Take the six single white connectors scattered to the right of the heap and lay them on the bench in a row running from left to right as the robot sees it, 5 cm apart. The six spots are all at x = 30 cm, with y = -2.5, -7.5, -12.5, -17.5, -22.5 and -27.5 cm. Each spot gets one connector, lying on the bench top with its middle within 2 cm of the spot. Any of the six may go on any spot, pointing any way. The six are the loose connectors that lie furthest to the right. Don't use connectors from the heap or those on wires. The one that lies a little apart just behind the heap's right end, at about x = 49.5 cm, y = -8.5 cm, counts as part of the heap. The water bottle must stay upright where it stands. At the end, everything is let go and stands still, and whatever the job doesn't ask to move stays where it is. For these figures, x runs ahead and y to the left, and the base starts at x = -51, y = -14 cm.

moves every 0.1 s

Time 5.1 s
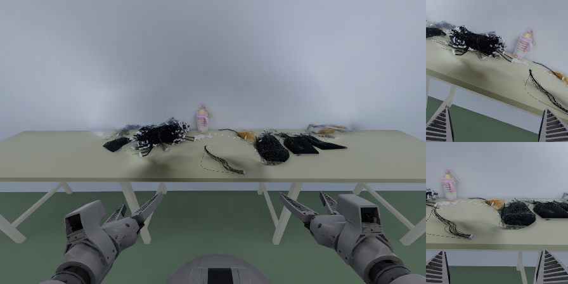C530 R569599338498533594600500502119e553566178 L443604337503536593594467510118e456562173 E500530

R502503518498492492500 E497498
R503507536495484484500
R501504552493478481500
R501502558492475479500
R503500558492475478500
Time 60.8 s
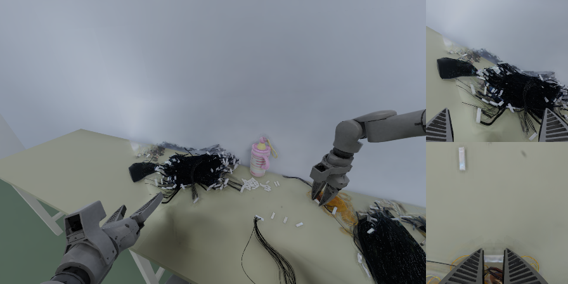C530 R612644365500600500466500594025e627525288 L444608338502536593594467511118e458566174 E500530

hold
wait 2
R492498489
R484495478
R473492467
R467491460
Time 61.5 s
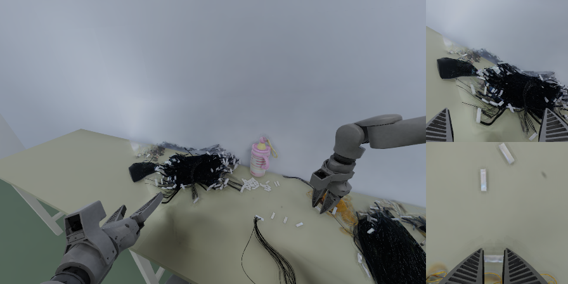C530 R606643353502600499466502594025e630525281 L444608338502536593594467511118e458566174 E500530

R463495459
R464500462e506505474
R475508474e503502488
R485511492
R495512497
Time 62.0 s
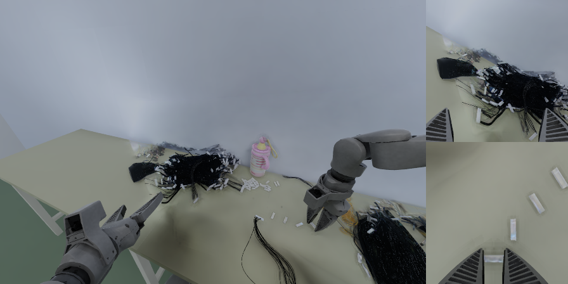C530 R594646339500600500467500594025e633527271 L444608338502536593594467511118e458566174 E500530

R498510497
R499505500
R500501501
hold
hold
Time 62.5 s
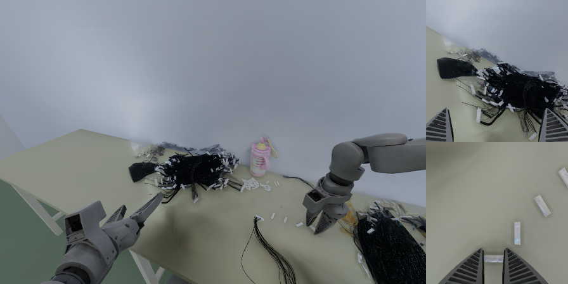C530 R594648338501600500466500594025e633527272 L444608338502536593594467511118e458566174 E500530

R499499501500500500515
R499498501500500500515
R499492501500500501510
R499487500
R496483514501490499500
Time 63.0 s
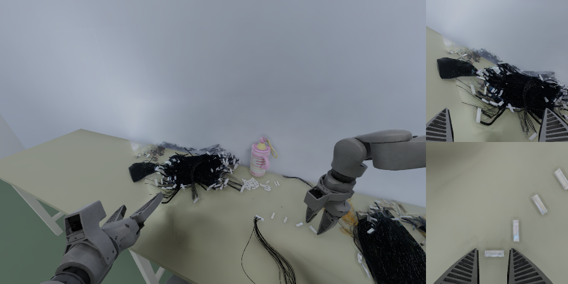C530 R593645339500600500465500594039e632526273 L444608338502536593594467511118e458566174 E500530

R494480529503480498500
R493489544503473497496
R490498555504469497500
R489506555503467496500
R489508554502468496500
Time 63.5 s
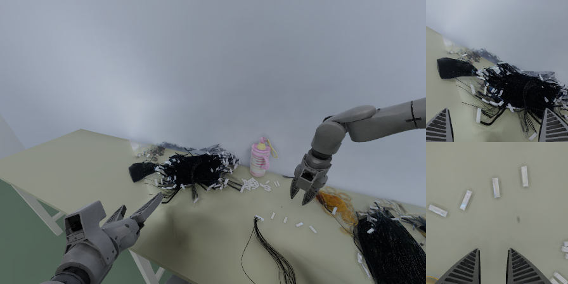C530 R589640367503599510424495565035e624519292 L444608338502536593594467511118e458566174 E500530

R489509555503468496500e471509546
R489510555503467496500e468517543
R489513549502468496500
R488513547502468496500
R489510536501473497500
